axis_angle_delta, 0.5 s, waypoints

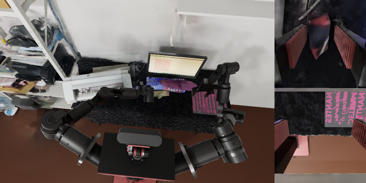R 446 -431 213, 2 1 -100, 0 -100 -1, 86. L 566 40 34, 46 24 -85, 24 -96 -14, 41. Camera -160 6 1352, 46 3 -89, 9 -100 2

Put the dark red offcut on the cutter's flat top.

left position: 0.4 0.3 -0.6; rotation: 0.69 0.63 0.36 0.3; gripper: 4.2
